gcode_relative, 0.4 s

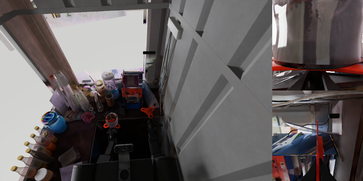R 517 -227 86, 99 -13 -1, -1 1 -100, 3. L 495 163 51, 86 -5 50, -1 -100 -8, 18. Camera -100 -62 1188, 67 -2 -75, -7 -100 -3

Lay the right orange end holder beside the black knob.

T1 G91 G1 X15.4 Y-21.2 Z-31.6 A0.2 B0.0 C-3.0 S0.0
T2 G91 G1 X0.0 Y0.0 Z0.0 A0.0 B0.0 C0.0 S0.0
